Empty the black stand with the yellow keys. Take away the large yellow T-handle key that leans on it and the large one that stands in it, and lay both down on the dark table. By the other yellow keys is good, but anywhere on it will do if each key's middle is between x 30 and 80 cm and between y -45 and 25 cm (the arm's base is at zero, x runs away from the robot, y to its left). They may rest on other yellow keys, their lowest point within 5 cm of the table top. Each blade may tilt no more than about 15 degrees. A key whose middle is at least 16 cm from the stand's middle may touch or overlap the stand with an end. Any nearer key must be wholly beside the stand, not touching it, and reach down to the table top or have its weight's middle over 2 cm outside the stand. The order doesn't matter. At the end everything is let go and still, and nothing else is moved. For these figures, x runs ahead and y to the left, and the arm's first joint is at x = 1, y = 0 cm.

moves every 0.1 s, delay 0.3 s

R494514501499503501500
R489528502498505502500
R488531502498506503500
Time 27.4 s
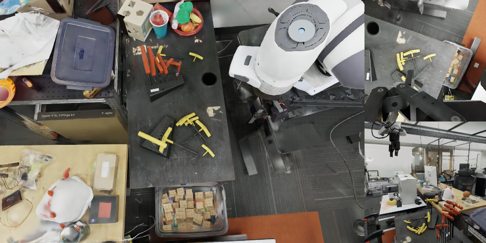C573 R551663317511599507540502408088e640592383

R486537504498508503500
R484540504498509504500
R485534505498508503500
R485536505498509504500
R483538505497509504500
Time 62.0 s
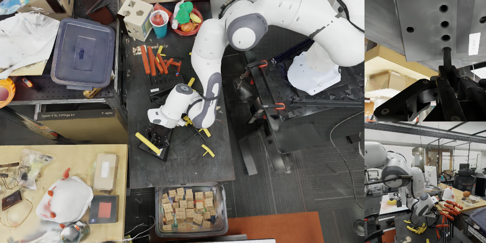C573 R464797307456571445578500438010e549679390

R509463505
R509461505
R508460506
R508468505
R507476505
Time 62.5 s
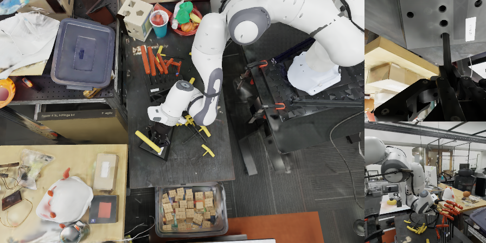C573 R464790308457571444579500438010e549673392

R508484505
R507489504
R506490504
R504490504
R503490504
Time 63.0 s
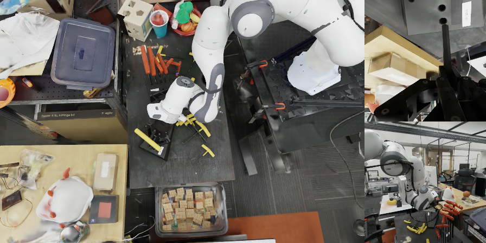C573 R465783308457571444579500439010e550666393

R502492503
R501495501
R501498500
hold
R499502499
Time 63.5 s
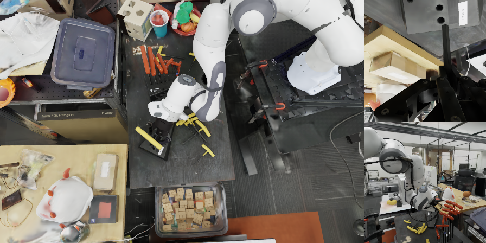C573 R466781309457571444578499438010e550664393

R498502499
R498502499
R498501499
R498501499
R498501499
R498501499
R498501499
R512501499507498497491
R527501500514497494491
R540499500521495490491
R550493501525494488491
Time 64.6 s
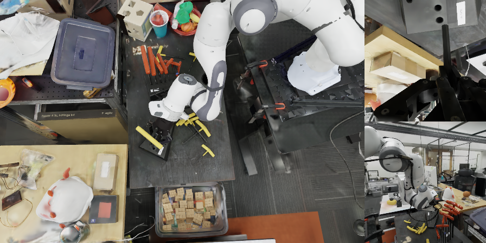C573 R467781309457571444578499438010e551661392

R553487504526494486491
R555485509527495486491
R557488513527496485491
R558491515526497486491
R559494514526497486491
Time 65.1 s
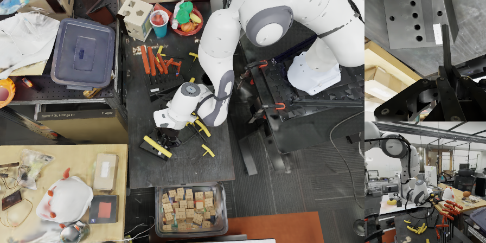C573 R479783307468585459583505444010e553648376

R559497513526497486491
R558501513526497486491
R557503512525497487491
R541502511519498491491
R539505511518498492491
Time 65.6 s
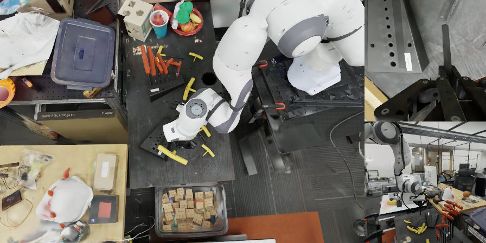C573 R498783309484598487588508453010e563633360

R540508513520498491491
R533507513517498493491
R534509510518498493491
R535511509520497492491
R528511509518497493491
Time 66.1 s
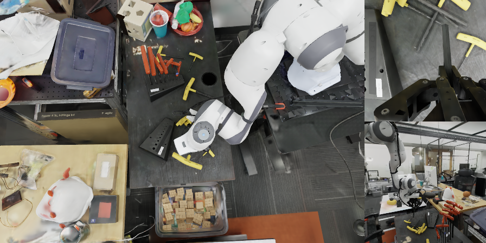C573 R514786311497599510591507460010e569629350

R529515506519497493491
R531519506520496493491
R525518506518497494491
R528520505519497494491
R530521505521496493491
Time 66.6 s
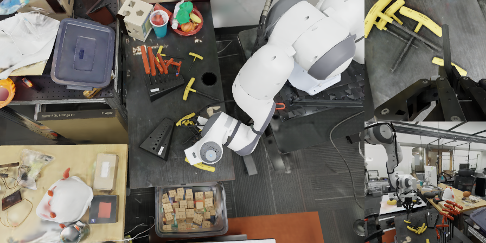C573 R528789313506596529594504465010e573631343

R524518505518497494491
R523524503518497494491
R520528503517497495491
R518530503517498495491
R513526502514499496491
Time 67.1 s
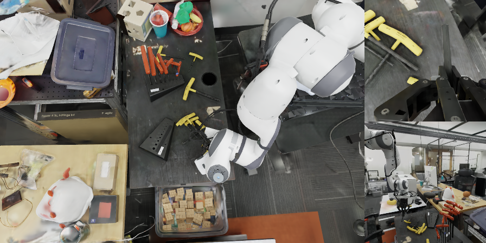C573 R541794314513587548596502472010e574638335

R507524502511500498491
R502522502509500499491
R499519502508501499491
R499516502507501499491
R499514502506501500491
